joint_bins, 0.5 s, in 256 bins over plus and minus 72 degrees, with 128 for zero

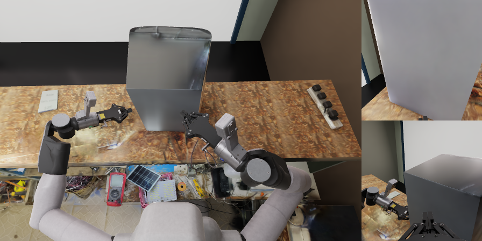R joints 77 48 -25 -131 127 47 -49, 368 -22 670, 70 72 -3, 72 -70 0, 0. L joints -46 61 27 -88 -52 31 -60, 520 206 426, 42 -85 -31, -90 -44 0, 0. Camera 79 -3 1207, 44 -2 -90, -2 -100 1

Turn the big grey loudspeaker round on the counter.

107 125 132 125 91 118 151 0 134 129 125 119 125 129 135 0
